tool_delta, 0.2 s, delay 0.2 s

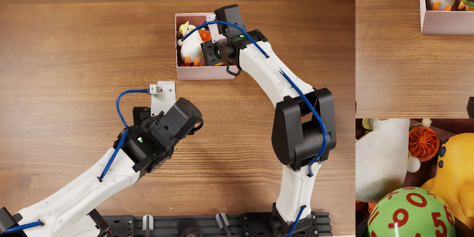R 111 796 469, -19 87 46, 94 2 35, 56. L -27 705 245, 3 74 67, 100 -4 0, 95. Camera 893, 0 95 30, 100 0 0

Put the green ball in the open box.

R500503501497500502466 L494492497502501499501
